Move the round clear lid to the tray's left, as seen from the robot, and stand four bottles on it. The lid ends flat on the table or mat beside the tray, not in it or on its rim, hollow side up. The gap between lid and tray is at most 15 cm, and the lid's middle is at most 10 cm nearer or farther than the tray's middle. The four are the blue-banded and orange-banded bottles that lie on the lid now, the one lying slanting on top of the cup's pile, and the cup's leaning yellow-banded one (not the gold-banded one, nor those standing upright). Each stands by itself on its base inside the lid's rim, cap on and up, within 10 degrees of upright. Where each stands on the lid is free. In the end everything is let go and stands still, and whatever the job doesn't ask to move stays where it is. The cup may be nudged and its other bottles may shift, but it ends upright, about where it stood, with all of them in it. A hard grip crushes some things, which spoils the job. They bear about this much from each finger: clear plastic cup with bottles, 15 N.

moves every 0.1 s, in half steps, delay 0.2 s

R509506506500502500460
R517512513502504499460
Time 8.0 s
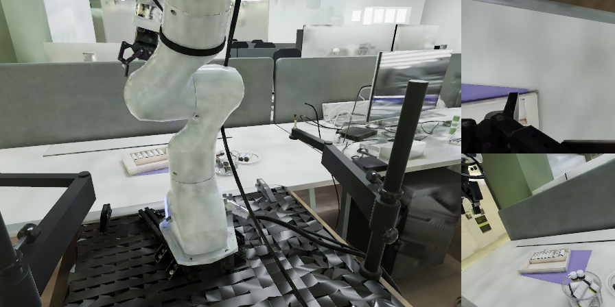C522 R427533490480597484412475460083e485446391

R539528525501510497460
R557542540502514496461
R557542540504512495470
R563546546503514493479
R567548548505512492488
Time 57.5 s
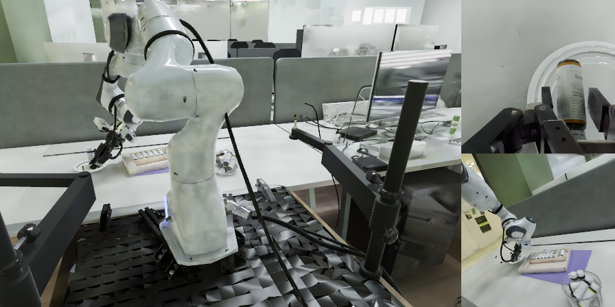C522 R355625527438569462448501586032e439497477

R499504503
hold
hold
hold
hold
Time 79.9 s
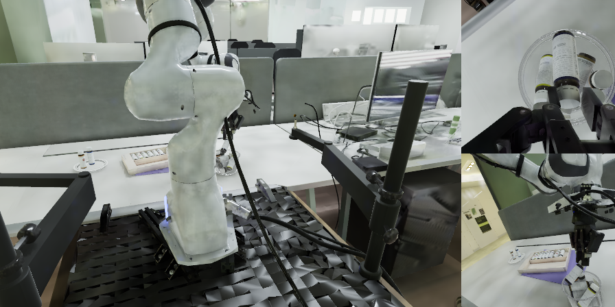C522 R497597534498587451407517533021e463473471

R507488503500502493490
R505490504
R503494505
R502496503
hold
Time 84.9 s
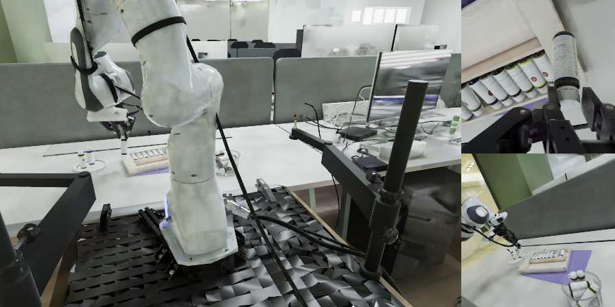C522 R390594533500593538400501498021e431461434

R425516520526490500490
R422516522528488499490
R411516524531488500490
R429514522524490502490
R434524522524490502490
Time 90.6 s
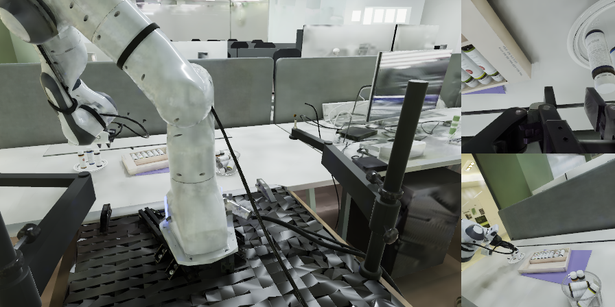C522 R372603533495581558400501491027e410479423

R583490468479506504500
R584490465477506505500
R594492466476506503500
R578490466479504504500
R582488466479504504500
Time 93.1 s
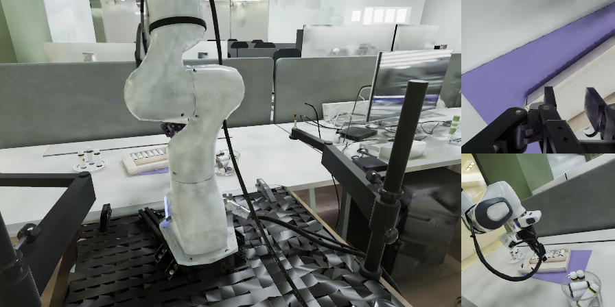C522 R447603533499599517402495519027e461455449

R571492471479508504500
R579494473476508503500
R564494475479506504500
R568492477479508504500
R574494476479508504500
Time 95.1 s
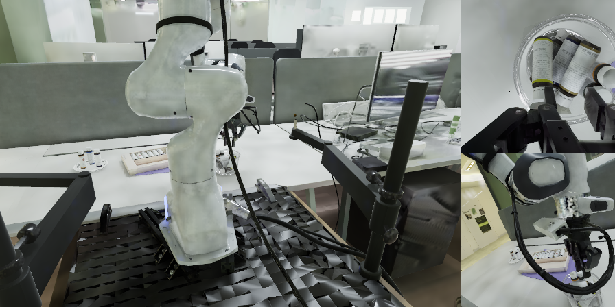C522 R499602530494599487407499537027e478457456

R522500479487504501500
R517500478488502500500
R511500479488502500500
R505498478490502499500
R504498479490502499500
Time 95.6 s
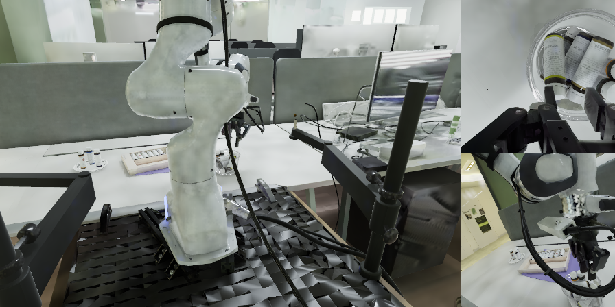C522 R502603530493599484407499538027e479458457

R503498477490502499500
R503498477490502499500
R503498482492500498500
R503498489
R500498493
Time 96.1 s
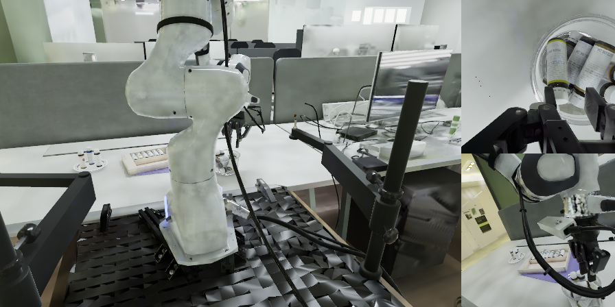C522 R503603529492598482408500538027e479459457

hold
hold
hold
hold
hold
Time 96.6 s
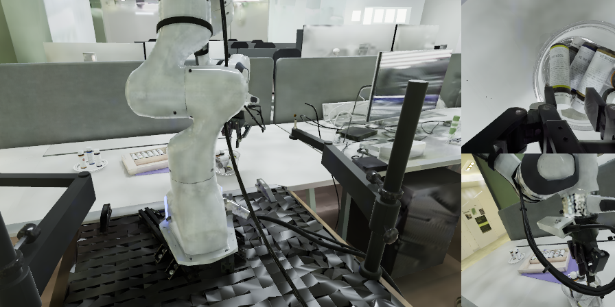C522 R503603528493598480407501537027e478459457

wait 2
R499506498503502501500
R498510497
R498516497503504498500
R497522495503504498500
R497524495506504499500
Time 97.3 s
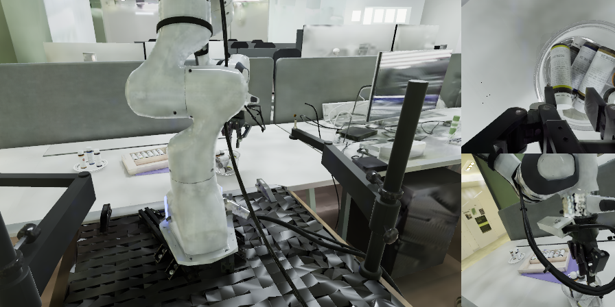C522 R503603528494598480408502538027e478459457

R496526498508502498500
R495526499508502498500
R493524500508504498500
R493526500507504500500
R494526501507502500500
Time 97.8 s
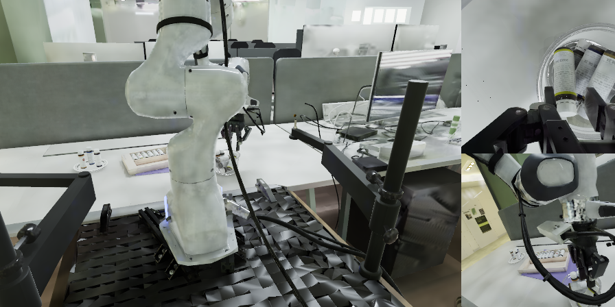C522 R503606526495598480408503539027e478459458

R494526501507502500500
R492526502507502500500
R490528504508502502500
R490526504507502503500
R489526502507502503500
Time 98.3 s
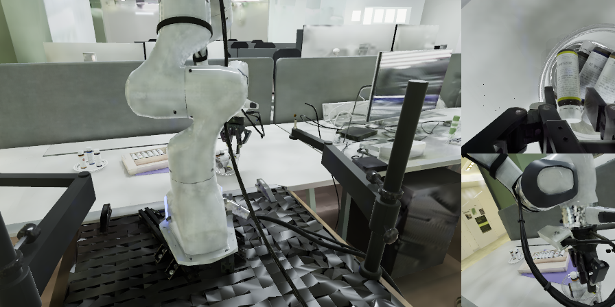C522 R503609525496598480408504540027e478460460

R490528504507502503500
R490528504508502502500
R492532502508502502500
R496534500507502503500
R497534499507504503500
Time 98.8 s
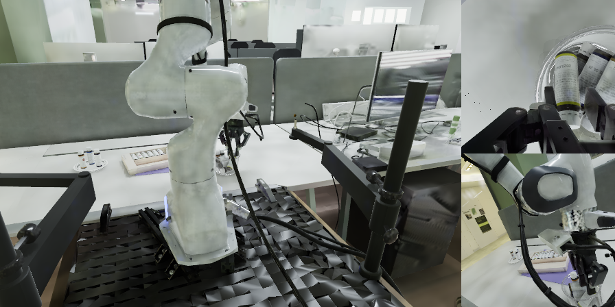C522 R502611525496598479408504539027e478461461

R499534498507502503500
R500532500508502502500
R499526503508502502500
R499520503507502503500
R498514504508502505500
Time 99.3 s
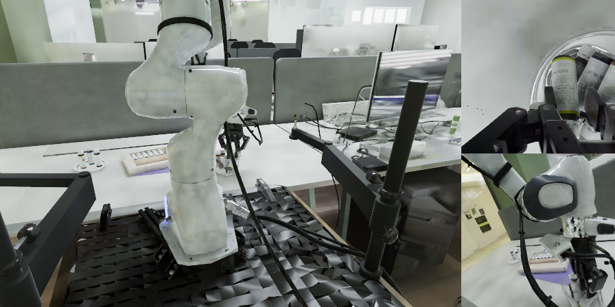C522 R502615525496598479408505540027e477463463

R498510504508502505500
R499510505508502505500
R499510505508500505500
R499508503507500503500
R498506501
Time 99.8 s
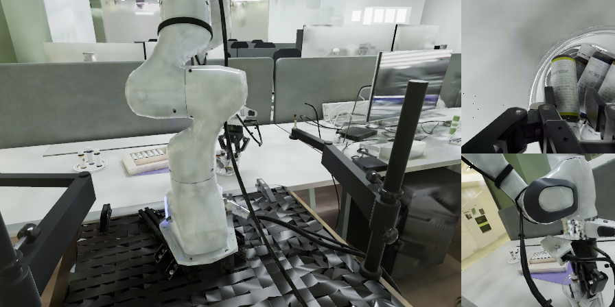C522 R502616525496598480409504541027e477464464

R500500500500500500500
hold
hold
hold
R500500500500500500474
R500500500500500500474
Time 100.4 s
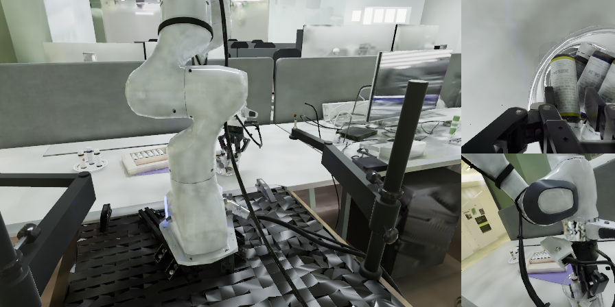C522 R502616525495598481409503541026e478464464

R500500500500500500477
R500500500500500500478
R498496501500500500478
R498492501500500500478
R498480501
R497468502
R495444503
R492418502
R493396500
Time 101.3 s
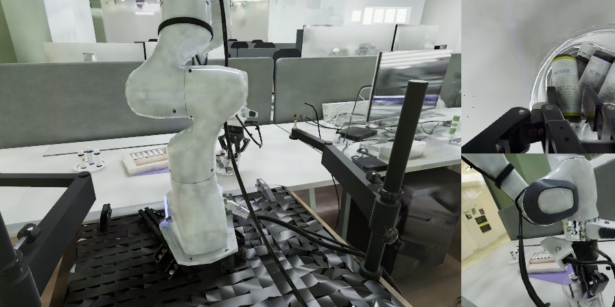C522 R502616525495598482409503541023e478463463

R492382495
R494394490
R495410484
R496442482
R498466478493502497490
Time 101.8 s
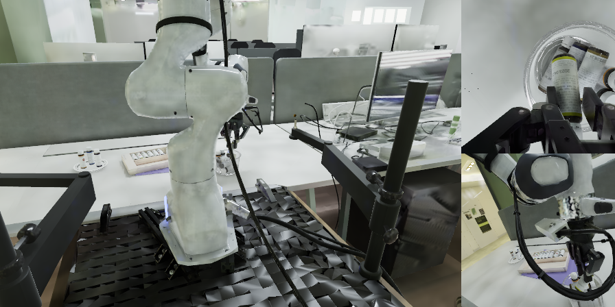C522 R501602528493598484409501541023e478458456

R498480478493502497490
R501486478493502497490
R500486481495502496490
R501484483495502496490
R501484486
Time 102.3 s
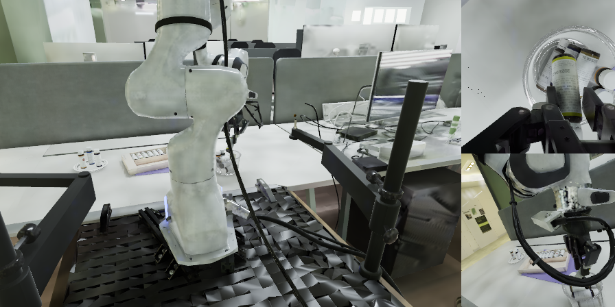C522 R501598527493598483409500541023e478455452

R498486489
R499490494
R501496497
hold
hold
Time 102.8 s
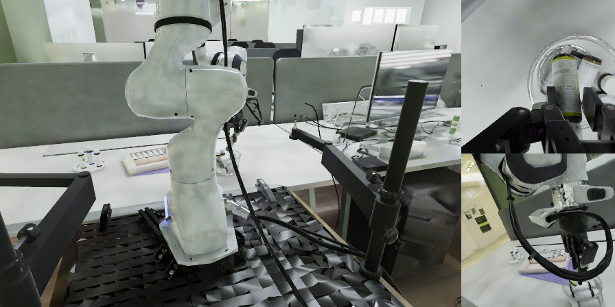C522 R500595526494598482409503542023e477454450

R501504502
R501504502
R499504503
R500504504
R500504504
R500504504
R500504504
R500504504
R500504504
R500504504
R500502504
R500502504
R500500504
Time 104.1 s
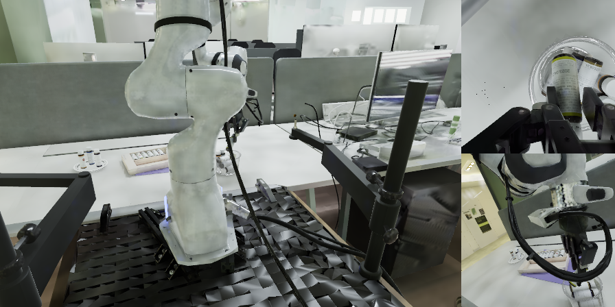C522 R501596525494598481409503542023e477454450

R500500504
R489500505503498501490
R476498503504496500490
R447498502512492500490
R423496498516490500490
R427494491516492500490
R417488483519492500490
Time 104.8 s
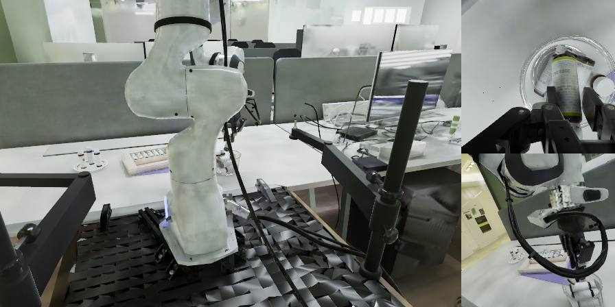C522 R497596527495598483408502539023e476454450

R415484479520492502490
R408482476522492501490
R427482477517496501490
R425484478518496503490
R424486479520494502490
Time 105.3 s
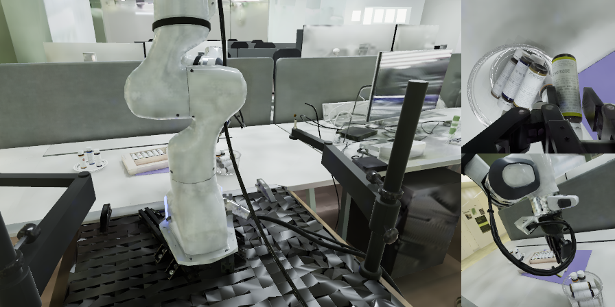C522 R481596527497600492405500532023e473452446

R415488479522492501490
R431490479517494501490
R428492478517494501490
R426492479520494502490
R418494480522492501490
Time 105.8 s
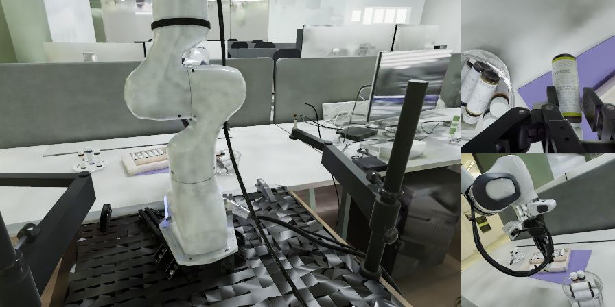C522 R466596527497600502403497526023e470450442

R435494479517494501490
R434494480517494501490
R431494483519492500490
R422494484521492499490
R437496482516494500490
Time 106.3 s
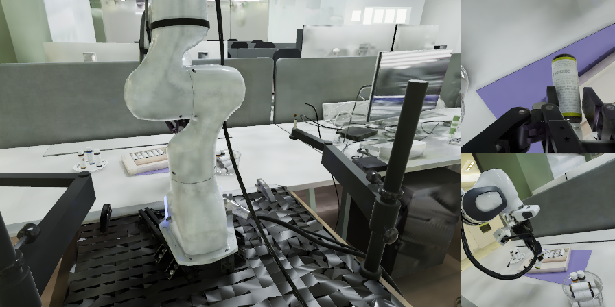C522 R451597526496599513402494519023e466450440

R433498482515494502490
R433502487517492501490
R425504489519492500490
R444506489516494500490
R437508489517494501490
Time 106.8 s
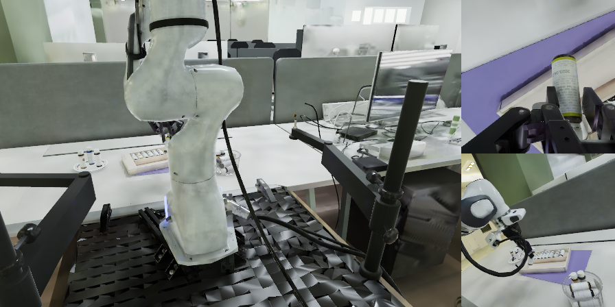C522 R436596525496597523401493512023e462450439

R434508491517492501490
R423508493520492502490
R439508493514494501490
R436508495514492501490
R433508501517492501490
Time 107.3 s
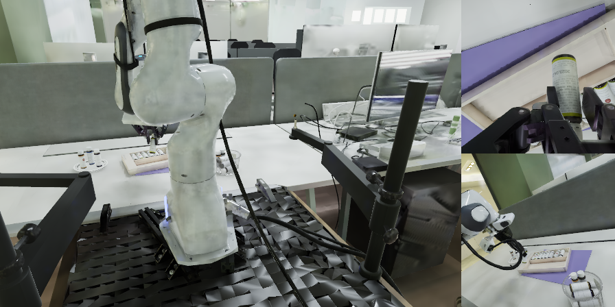C522 R421597523494594532400492505023e453452438

R423506507521490499490
R440506509518494498490
R435508509518494498490
R432508511519494500490
R423506512522494501490
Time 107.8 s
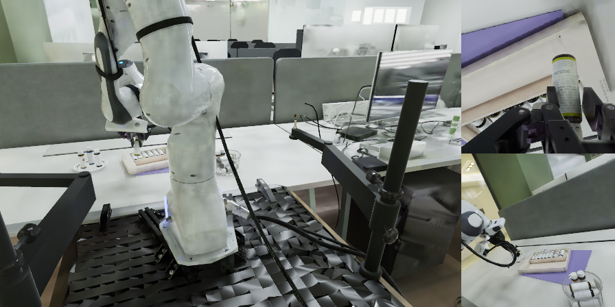C522 R406598521491591540400492496023e440456434

R443506514519496500490
R438508514519496500490
R432508516522494501490
R423508516524494502490
R441506515519496500490
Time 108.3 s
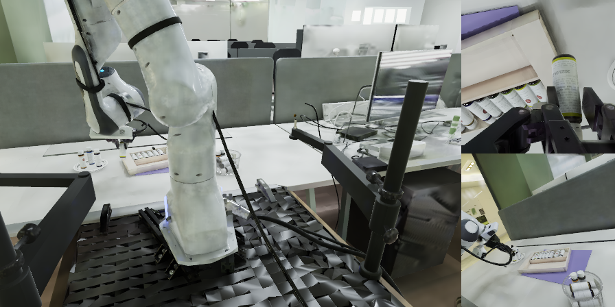C522 R392600520488587548401493489023e427462427

R437508515521496499490
R432508518522494501490
R422508517524492502490
R440506518520496502490
R437510520522496501490
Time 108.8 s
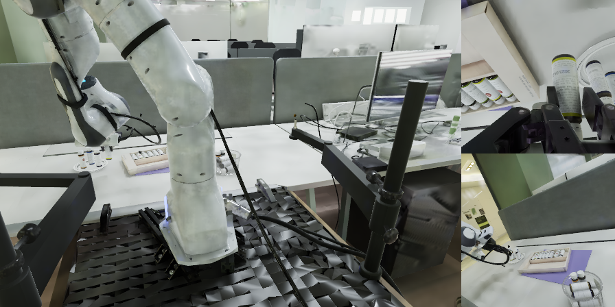C522 R377602519485582555402494482023e416471420

R432510523522494501490
R421510525524492502490
R425520531523494503490
R436526537521494504490
R448528541518496503490
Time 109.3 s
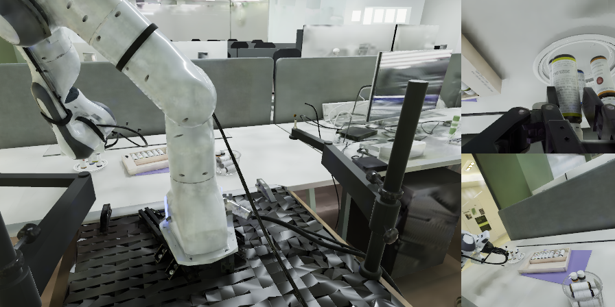C522 R363605519482577562403497476023e407482413

R467520539515498502490
R480520536511500503490
R487518532508502505490
R493514530506502506490
R494512529505502504490
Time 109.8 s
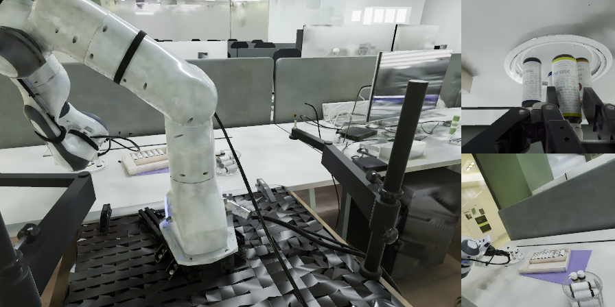C522 R354611522481572567404500472023e400494410

R496512528503502505490
R498508524503502505490
R500510519501502506490
R502510518501504506490
R502510515501504506490
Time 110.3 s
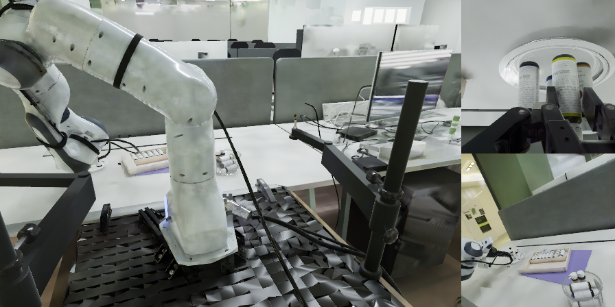C522 R353614524481571568404501472023e399499411

R502506515501504506490
R501500513501502506490
R503496512501502506490
R504494514501502506490
R506492513501502506490
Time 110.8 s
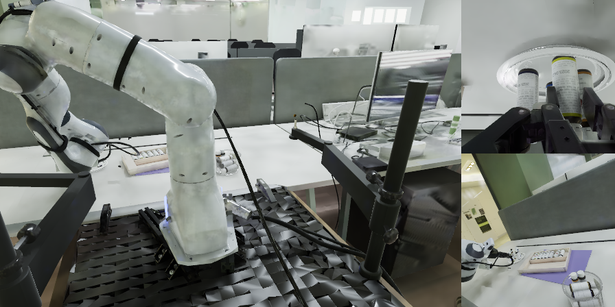C522 R353617525481571568404500472023e398501412

R506492513501502506490
R505494511
R504496507
hold
hold
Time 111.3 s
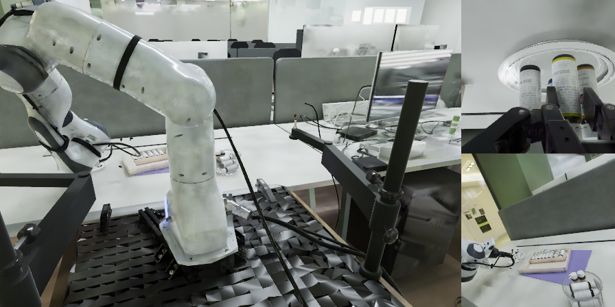C522 R353616526479570568404498473023e398501413

hold
hold
hold
hold
hold
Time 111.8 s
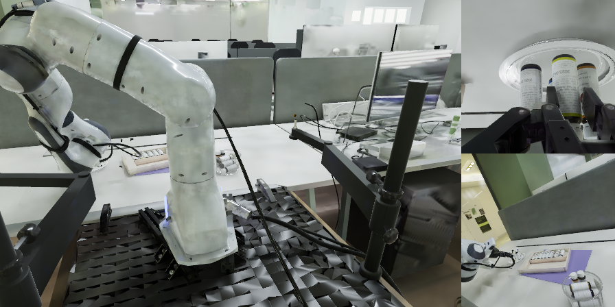C522 R353616527479570568404498473023e398502413

R496504500
R490508504
R490514504
R494518506
R497518507
R500514507
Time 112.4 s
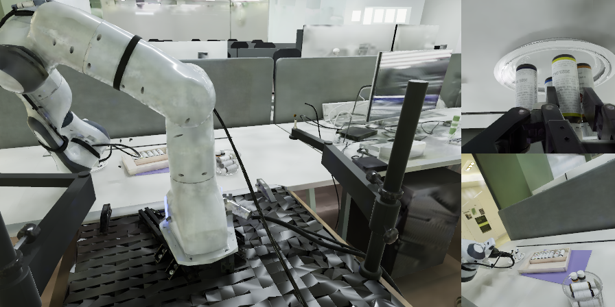C522 R352616526478570568404497472023e398502414

R501512506
R501510506
R501508506502502499515
R501508506502502499515
R502506503502502499515
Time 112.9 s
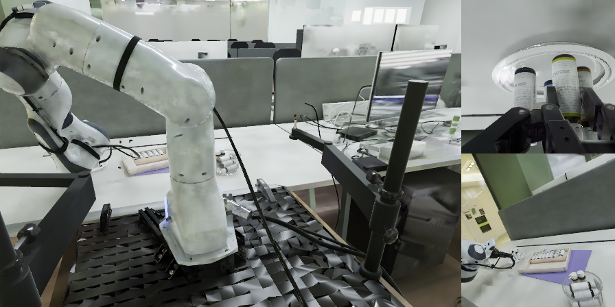C522 R352617527478570568404497472023e397503414

R501506502501502497508
R503498498
R503490493
R506476482
R509464473
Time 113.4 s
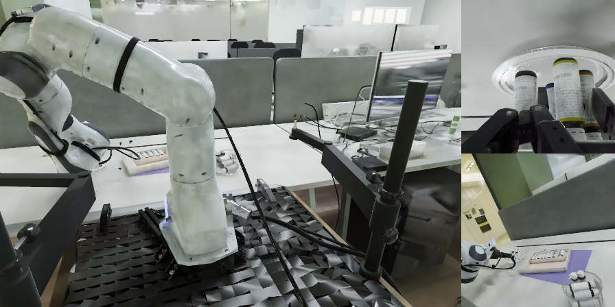C522 R352619527479570569404498472038e397504413

R515442460
R524426450
R527404444
R532390441493502497500
R535388441492502498500
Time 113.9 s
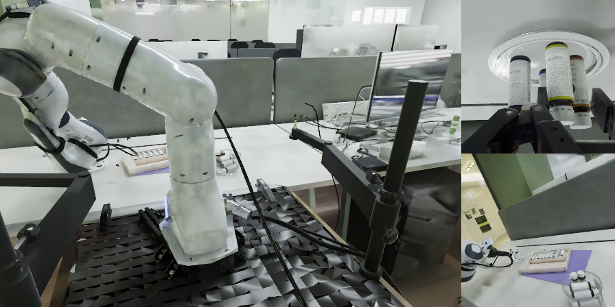C522 R350614526478568570404498472038e397502410

R536392443492502498500
R537418449491502496500
R535440453491502496500
R531468462492502498500
R527484472493502497500
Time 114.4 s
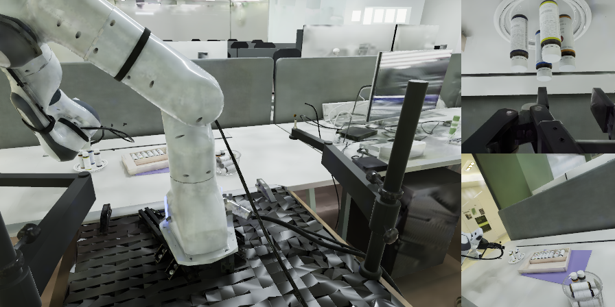C522 R351594519478567571404498472038e404487401

R525494480493502497500
R523496484495502499500
R518496484
R517494485
R514494484
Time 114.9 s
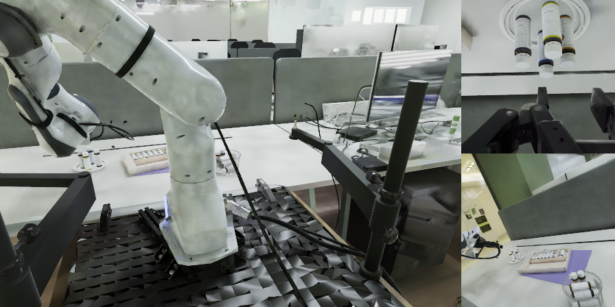C522 R353591517479568570404498472038e407483399

R509494488
R505496492
R502498496
hold
hold
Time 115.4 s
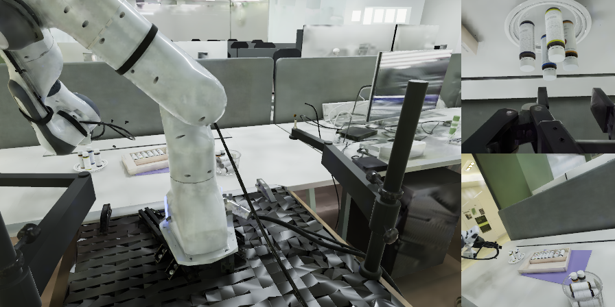C522 R355591515479570568404497473038e408481399

R498502504
R498502504
R498502504
R498502504
R498502504
R498502504
R498502504
R498502504
R498502504
R498500504
R496500505
R495498503
R497498502
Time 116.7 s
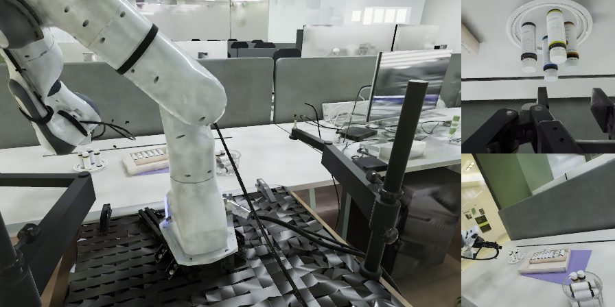C522 R356591515479570568404498473038e409480399

hold
hold
hold
hold
hold
